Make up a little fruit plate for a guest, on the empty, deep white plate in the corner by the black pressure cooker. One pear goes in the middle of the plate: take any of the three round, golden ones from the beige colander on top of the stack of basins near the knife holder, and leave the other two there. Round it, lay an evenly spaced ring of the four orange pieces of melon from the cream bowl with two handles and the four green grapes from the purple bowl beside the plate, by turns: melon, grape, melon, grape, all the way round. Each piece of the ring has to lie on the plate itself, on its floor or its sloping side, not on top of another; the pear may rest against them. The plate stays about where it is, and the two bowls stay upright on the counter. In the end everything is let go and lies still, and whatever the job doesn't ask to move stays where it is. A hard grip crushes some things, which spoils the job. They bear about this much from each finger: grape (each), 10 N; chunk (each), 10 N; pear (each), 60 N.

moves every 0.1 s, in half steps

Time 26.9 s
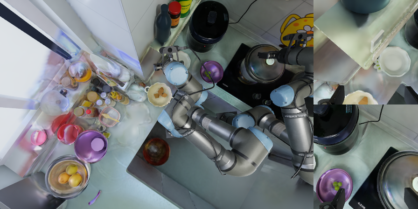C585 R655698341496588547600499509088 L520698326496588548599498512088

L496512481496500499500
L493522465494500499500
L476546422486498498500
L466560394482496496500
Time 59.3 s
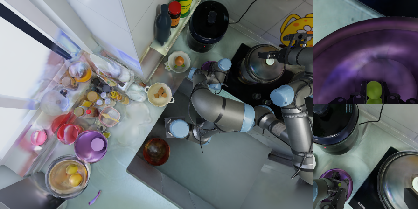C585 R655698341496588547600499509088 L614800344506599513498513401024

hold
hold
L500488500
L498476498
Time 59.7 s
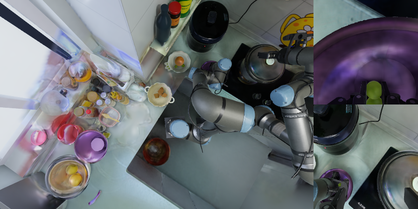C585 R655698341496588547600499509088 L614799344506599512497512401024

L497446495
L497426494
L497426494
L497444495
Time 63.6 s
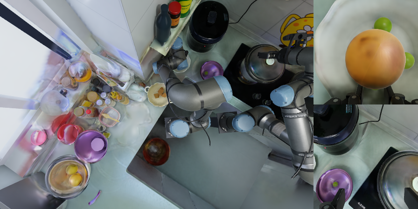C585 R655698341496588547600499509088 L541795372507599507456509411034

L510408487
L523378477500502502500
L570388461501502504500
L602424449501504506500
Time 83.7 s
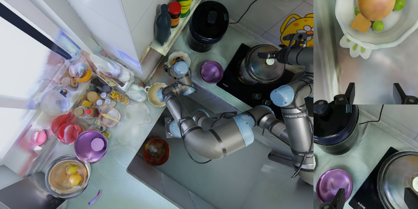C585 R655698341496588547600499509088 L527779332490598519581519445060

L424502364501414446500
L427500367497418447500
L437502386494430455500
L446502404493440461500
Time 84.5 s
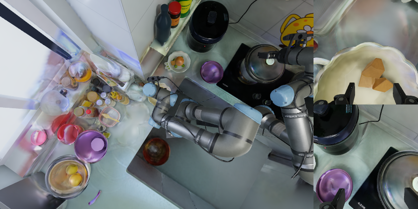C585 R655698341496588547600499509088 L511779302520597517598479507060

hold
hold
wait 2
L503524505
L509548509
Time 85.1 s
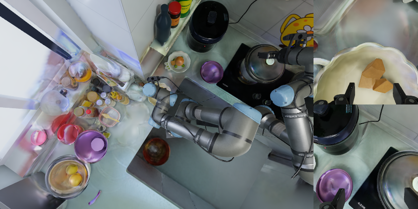C585 R655698341496588547600499509088 L511781303520596518597479508060

L516574512
L518580515
L515564512
L511544508
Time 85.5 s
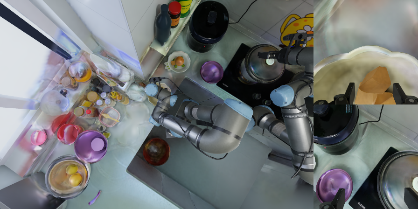C585 R655698341496588547600499509088 L513794305520596518597479508060

L506518503
L504508501
hold
hold
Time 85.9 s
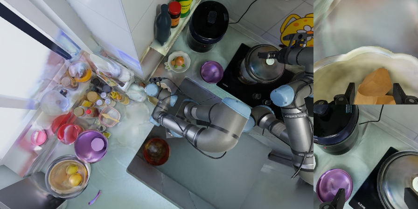C585 R655698341496588547600499509088 L514795305520596517597478508060

L500500500500500502490
L500500500500500502490
L500500500500500502490
hold
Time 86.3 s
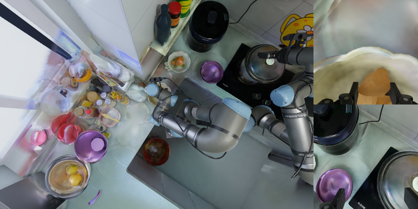C585 R655698341496588547600499509088 L514795305519597517598479508050

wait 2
L498490498
L497478495
L489448490
L484428488
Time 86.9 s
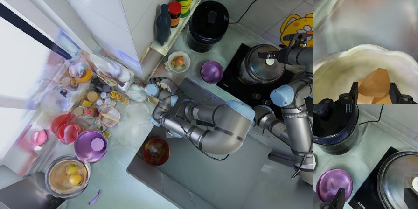C585 R655698341496588547600499509088 L513790304519597517597479508050

L484428488
L487446490
L493474495
L494488499
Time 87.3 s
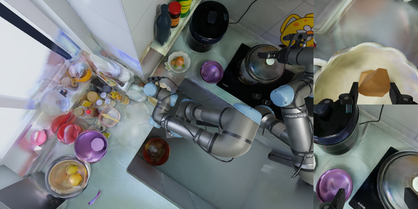C585 R655698341496588547600499509088 L511781303519597517598479508050

hold
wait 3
L498480500
L496462497
L510442515497508504500
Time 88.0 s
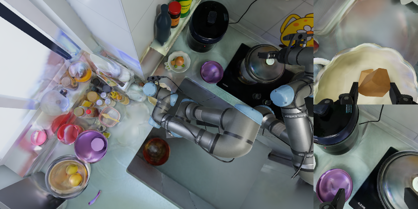C585 R655698341496588547600499509088 L511777303519597517598480507050

L527440536495516505500
L560466575491524509500
L580496596488528511500
L594524610486530512500
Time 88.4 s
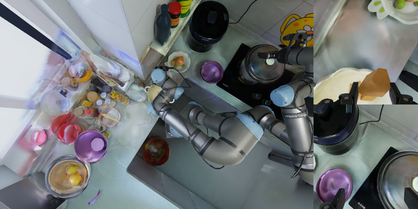C585 R655698341496588547600499509088 L522772316515598509599485493050

L592530609488530511500
L594536610487530508500
L594536608487530508500
L591542605487528508500
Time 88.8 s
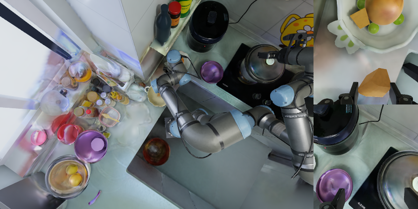C585 R655698341496588547600499509088 L539778336510599498596490475050

L589550603487528508500
L570562582489522505500
L554570562492518503500
L526560530496508501500
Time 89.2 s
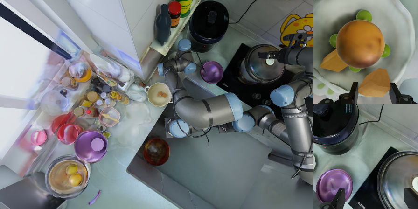C585 R655698341496588547600499509088 L551789350506599490593491463050

L514544516
L502520502
L502510500
hold
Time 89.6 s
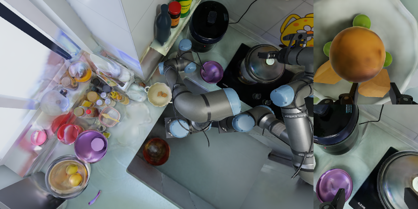C585 R655698341496588547600499509088 L552793352506599490592491463050

hold
L500500498500500500508
L500500498500500500508
L500500498500500500508
hold
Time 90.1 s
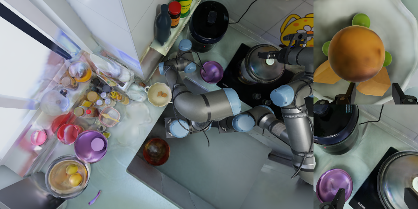C585 R655698341496588547600499509088 L552793351506599490592491463058

hold
hold
L498482502
L496462501500502500500
L482430485504518499500
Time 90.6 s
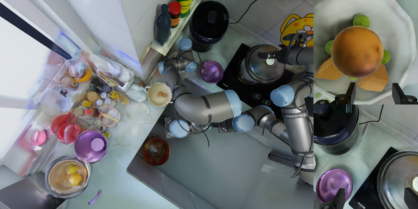C585 R655698341496588547600499509088 L551789351506599490592491461058

L468410465510532497500
L449426427516558498500
L439452399522574499500
L430486377524588501488
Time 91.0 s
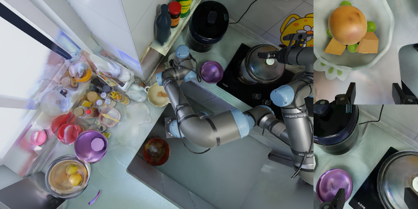C585 R655698341496588547600499509088 L542777337505600499571496429057

L430496377526588504488
L430508375523588507489
L434508380523584509500
L456506423515554508500
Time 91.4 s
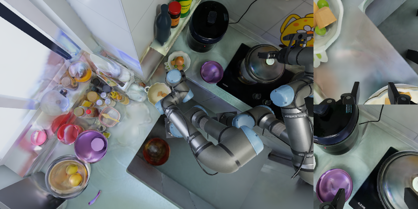C585 R655698341496588547600499509088 L530778315503599512524511404046

L460506426515552508500
L458504422515556510500
L459504428513550510500
L467504443511542510500
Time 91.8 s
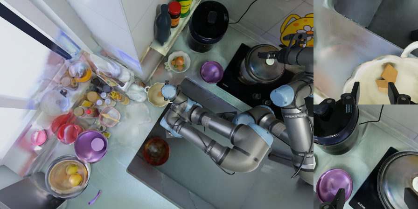C585 R655698341496588547600499509088 L523779302502598519493519402046

L469506445509538507500
L471504448511536510500
L481502465507524507500
L494500485504510503500
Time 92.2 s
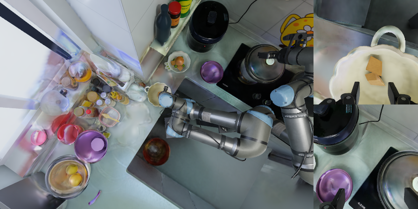C585 R655698341496588547600499509088 L518779294502597524473524407046

L497500495
hold
hold
hold
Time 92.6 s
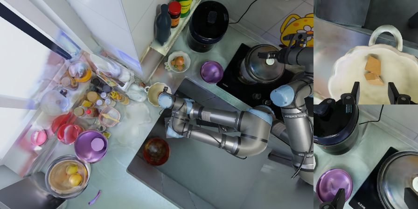C585 R655698341496588547600499509088 L518779294502597524472524407046

hold
L499516504
L501532508
L502560514498500502500
L502574518
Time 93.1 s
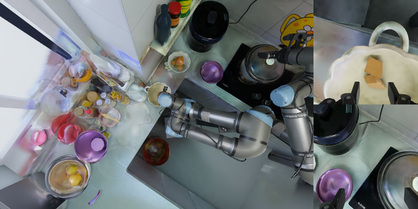C585 R655698341496588547600499509088 L518786296501597524472523407046

L502574516
L502560512
L503540508
L503528505
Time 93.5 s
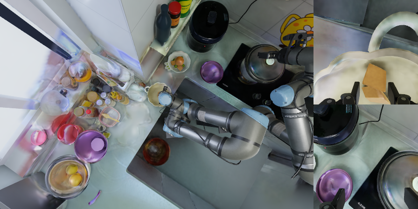C585 R655698341496588547600499509088 L518796299501597524472523407046

L502512502
L500506500
hold
hold
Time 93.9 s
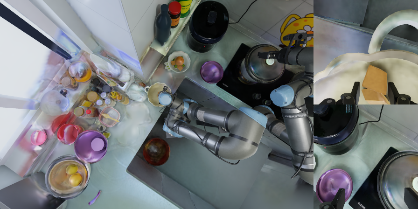C585 R655698341496588547600499509088 L518797299501597524472523407046

hold
hold
L500500498500502500494
L500500500500502500494
L502500500500502500495
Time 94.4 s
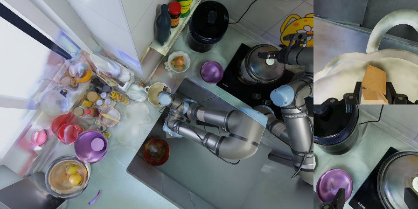C585 R655698341496588547600499509088 L518797299501597524472523407040

hold
hold
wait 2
L500500500500500500495
L500500500500498500495
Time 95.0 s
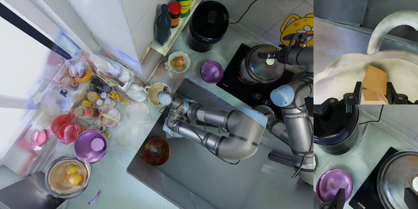C585 R655698341496588547600499509088 L518797299501597524471523407038

L500500500500498500495
hold
hold
hold
L500500500500500500509
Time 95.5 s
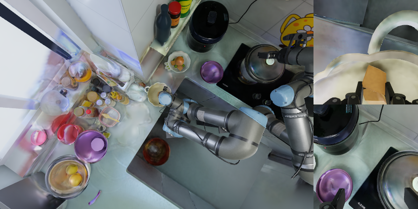C585 R655698341496588547600499509088 L518797299501597524472523407035

L500500500500502500509
L500500500500502500508
hold
hold
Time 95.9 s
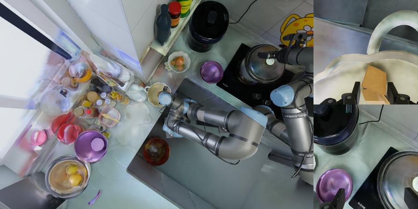C585 R655698341496588547600499509088 L518797299501597524471523407044

hold
L500500500500500500491
L500500500500498500491
L500500500500498500491
hold
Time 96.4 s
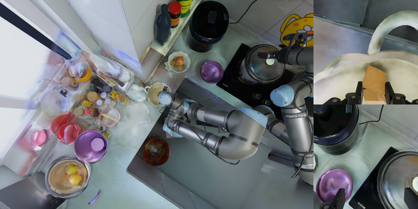C585 R655698341496588547600499509088 L518797299501597524472523407035

hold
hold
L499488496
L499478494
L498448488
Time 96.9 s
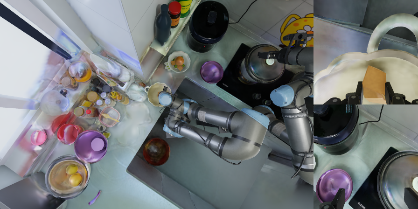C585 R655698341496588547600499509088 L518795298501597523472523407035

L498428484
L498428486
L498446488
L499474494
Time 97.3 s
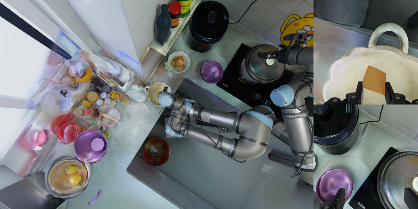C585 R655698341496588547600499509088 L518783295501597523472523407035

L498488498
hold
hold
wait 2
L502478500
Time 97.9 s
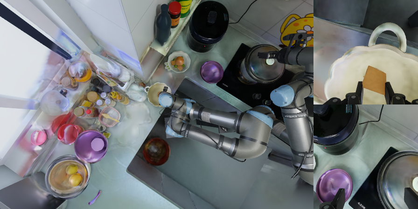C585 R655698341496588547600499509088 L518782295501597523472523407035

L504456503500502500500
L516442545503508506500
L528448589504512513500
L540474633504516517500
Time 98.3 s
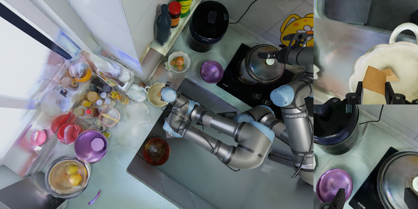C585 R655698341496588547600499509088 L521773305497597525466523409035

L543494645502516516500
L546512654502516516500
L546510654504516517500
L543512655504516519500
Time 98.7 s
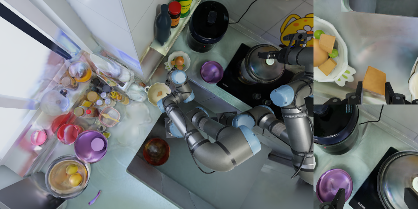C585 R655698341496588547600499509088 L530775333490596528455520413035

L544512653502516518500
L543512655502516518500
L546512654502516516500
L546518654502516518500
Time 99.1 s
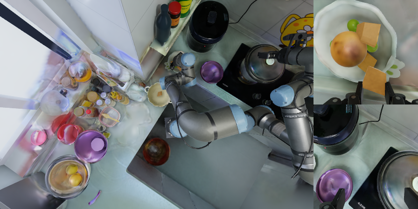C585 R655698341496588547600499509088 L538777362482594530444515419035

L546526652500516518500
L539552616500516518500
L533574581500514514500
L520570533501508510500
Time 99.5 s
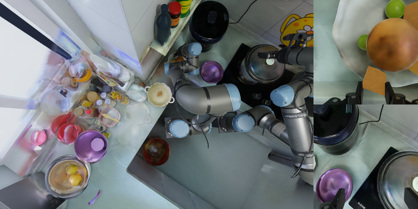C585 R655698341496588547600499509088 L545787382475591532435509424035

L511550512499504506500
L501522494
L501512496
hold
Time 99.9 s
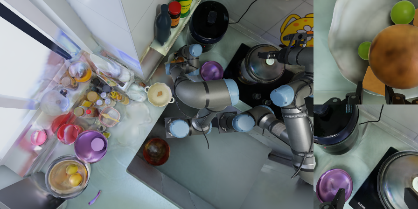C585 R655698341496588547600499509088 L545791382474591532434508425035

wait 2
L500500500500500500508
L500500500500500500508
L500500500500500500508
hold
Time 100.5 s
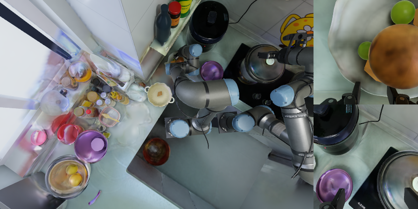C585 R655698341496588547600499509088 L545791382474591532434508425043

hold
hold
L505480493
L510460483
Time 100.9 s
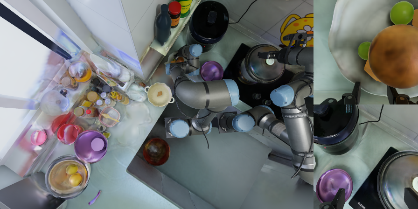C585 R655698341496588547600499509088 L546790381474591532434508425043

L513422449495516503500
L511402423491530507500
L489414387482560512500
L469442371476578515500
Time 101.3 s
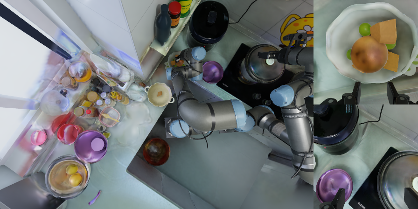C585 R655698341496588547600499509088 L546775366477592531417498444043

L449480358473596519500
L444498361475600519500
L438512362476602517500
L441510369477598517500
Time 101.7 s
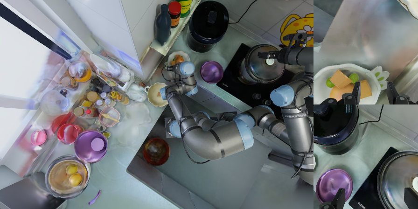C585 R655698341496588547600499509088 L536775340485595527402483505043

L461506414486564510500
L463506418491562509500
L477506448493540505500
L463506418491562509500
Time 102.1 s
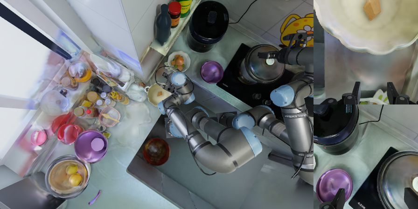C585 R655698341496588547600499509088 L529776325490596525412479543043

L477506446493542505500
L462506420491560507500
L479504449495540505500
L466506423493558507500
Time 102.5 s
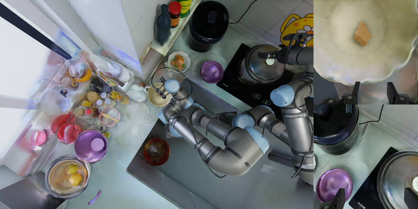C585 R655698341496588547600499509088 L524778313493597523431479570043

L479504449495540503500
L469506433495550505500
L472506436495550505500
L472506438497546506500
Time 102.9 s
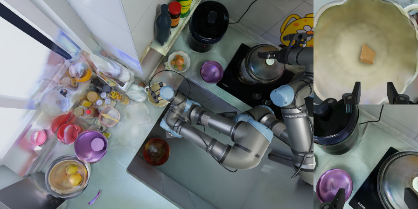C585 R655698341496588547600499509088 L518779301497598521457480588043

L481504459497532504500
L492502483500514500500
L497500494
hold
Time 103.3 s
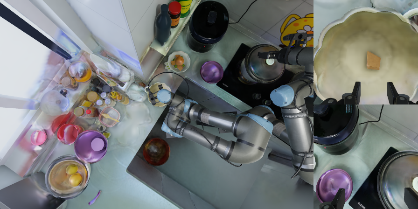C585 R655698341496588547600499509088 L517779297499598521467480592043

hold
hold
L499514504499502504500
L501532508497504506500
L500562512497508508500
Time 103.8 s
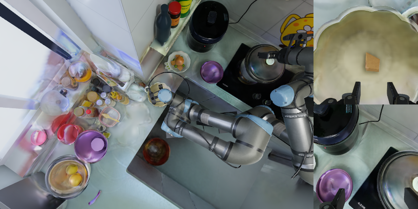C585 R655698341496588547600499509088 L516783299497598520469480593043

L498578514497508508500
L498578514497504504500
L498566512
L499544506
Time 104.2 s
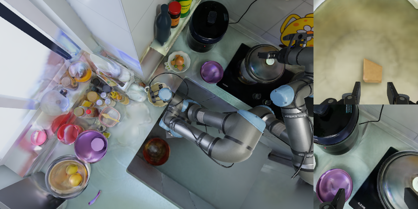C585 R655698341496588547600499509088 L516796301495598519471480594043

L500530502
L500512500
L500506500
hold
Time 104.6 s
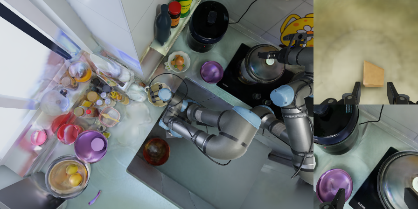C585 R655698341496588547600499509088 L516798301495598519471480594043

hold
L502500500500500500495
L502500500500500500495
L500500500500500500495
hold
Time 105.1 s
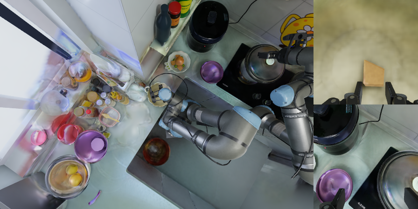C585 R655698341496588547600499509088 L516798301495598519471480594038

hold
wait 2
L500500500500500500489
L500500500500502500489
L500500500500502500489
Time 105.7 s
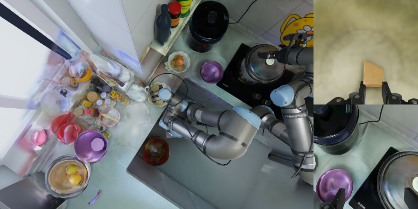C585 R655698341496588547600499509088 L516798301495598519472480594027

hold
hold
hold
L502490498
L503478496
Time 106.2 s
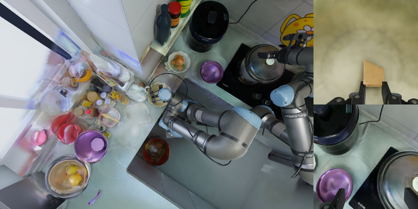C585 R655698341496588547600499509088 L516797301495598519472481594027

L501448490
L502426486
L502426488
L501444490
